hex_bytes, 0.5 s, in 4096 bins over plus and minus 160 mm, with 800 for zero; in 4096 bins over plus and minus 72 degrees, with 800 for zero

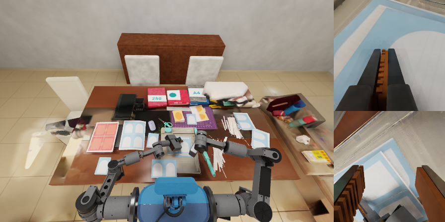R 231 966 412, 6 99 8, -56 10 -82, 33. L 158 1095 552, 73 57 38, 46 1 -89, 0. Camera 1156, 2 78 63, 100 -3 0

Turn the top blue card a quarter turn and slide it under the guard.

8D981753B71F8D2D6B43489E92C8F681583A7EFFFF
